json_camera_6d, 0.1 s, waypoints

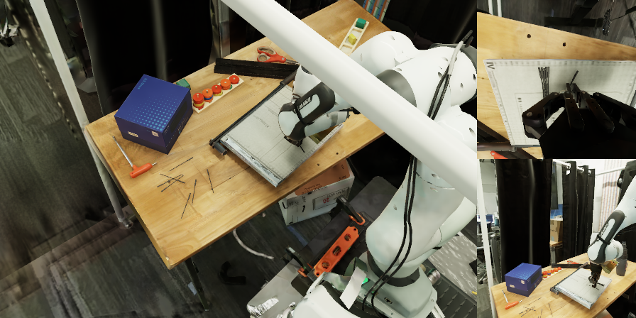R 189 -54 1428, 1 54 84, -71 60 -37, 4. Camera 1234, -1 -54 -84
{"arm": {"position": [0.189, -0.054, 1.428], "rotation": [0.705, 0.596, -0.385, -0.709, 0.598, -0.373], "gripper": 0.004}}

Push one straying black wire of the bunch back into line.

{"arm": {"position": [0.189, -0.054, 1.428], "rotation": [0.702, 0.599, -0.386, -0.713, 0.597, -0.369], "gripper": 0.000}}
